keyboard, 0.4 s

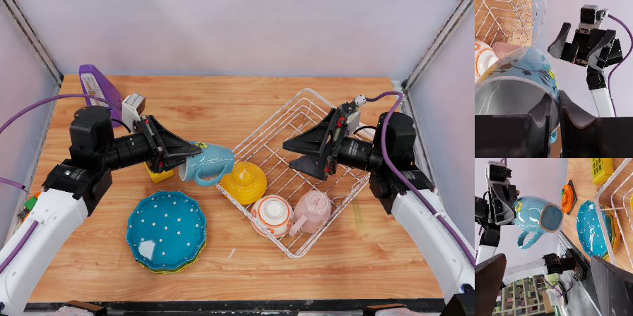R 131 618 342, -88 23 42, 27 96 6, 91. L -73 598 337, 84 27 46, 26 -96 9, 7. Camera 891, 2 88 47, 100 -2 0

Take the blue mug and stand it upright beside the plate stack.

R> d15 f8 s10 k1 l14 L> a47 f24 s15 k3 q2 j13 x7
